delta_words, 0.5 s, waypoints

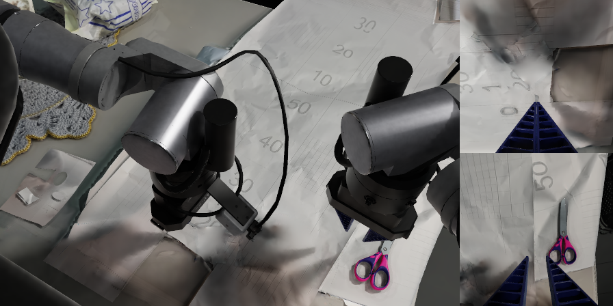R 195 651 309, 7 99 13, 82 2 -57, 28. L -67 669 339, 0 100 1, -58 1 -82, 3. Camera 711, 0 82 57, 100 0 0

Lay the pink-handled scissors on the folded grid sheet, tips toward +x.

R left 184 down 19 away 67 ccw 2 tipleft 3 close 1 L left 186 up 1 away 27 tipnear 1 ccw 1 close 3
